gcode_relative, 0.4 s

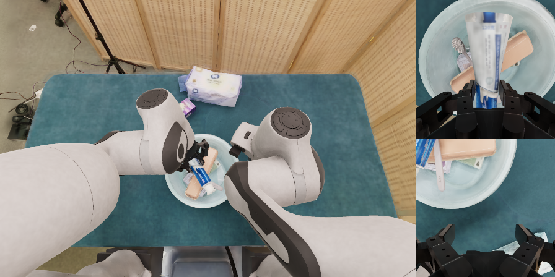R 327 -155 166, 1 1 -100, 87 -49 1, 85. L 335 28 133, -18 -23 -96, 55 -83 10, 34. Camera 144 -17 859, 36 1 -93, 3 -100 0

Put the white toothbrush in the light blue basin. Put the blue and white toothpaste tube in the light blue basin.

T1 G91 G1 X-0.2 Y1.4 Z0.2 A0.3 B0.1 C0.2 S85.0
T2 G91 G1 X3.6 Y-15.5 Z-14.8 A0.0 B0.2 C0.6 S0.3
